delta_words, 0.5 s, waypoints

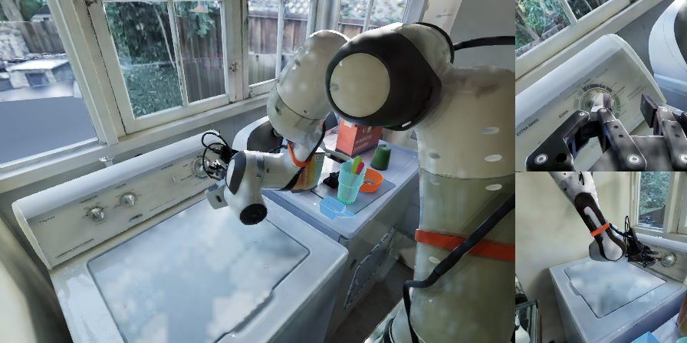R -126 495 780, -34 17 92, 85 47 23, 40. Camera 652, 0 56 83, 100 0 0

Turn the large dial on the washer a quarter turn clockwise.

R left 70 down 47 away 56 tipnear 2 ccw 3 tipleft 2 open 3
